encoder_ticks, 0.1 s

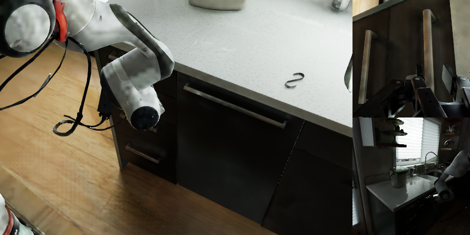R joints 0 24 -4 -133 117 126 -48, 595 107 -53, 60 68 -42, 51 8 85, 27. Camera -10 -518 783, 50 38 -78, 60 -80 0
2054,2321,2001,536,3377,3483,1498,27

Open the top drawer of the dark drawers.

2065,2354,2015,572,3404,3495,1492,26
